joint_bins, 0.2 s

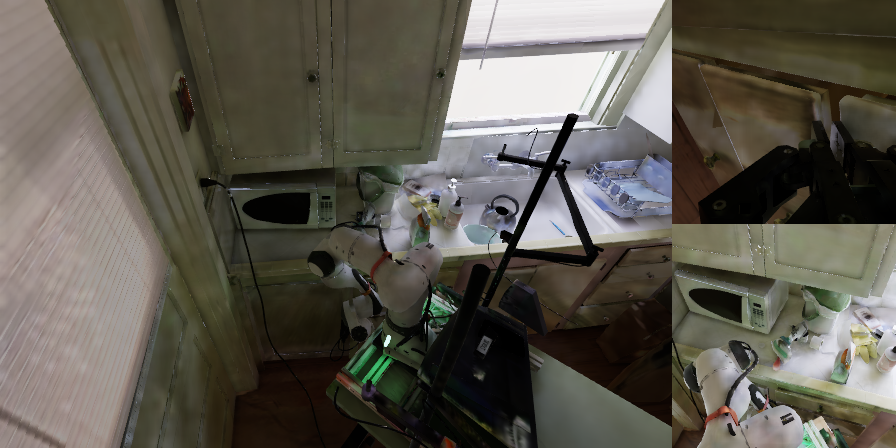R joints 2 93 -8 -107 -137 129 -63, 272 -198 -381, 33 -62 -72, 37 -61 70, 11. Camera -270 655 1197, 48 -55 -69, -76 -65 0

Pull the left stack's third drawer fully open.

123 131 130 132 127 126 124 33
